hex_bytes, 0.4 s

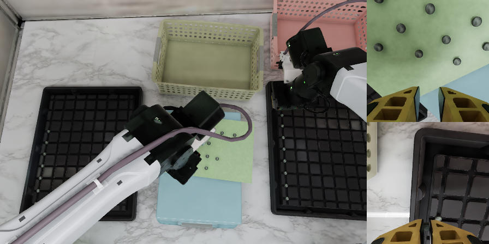R 252 630 263, -3 99 15, 100 2 7, 7. L -20 567 98, 5 100 5, 76 0 -65, 18. Camera 694, -1 95 32, 100 1 0

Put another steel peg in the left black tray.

7E982F8967E27F6880F8D8368A987F7E8810883CE2
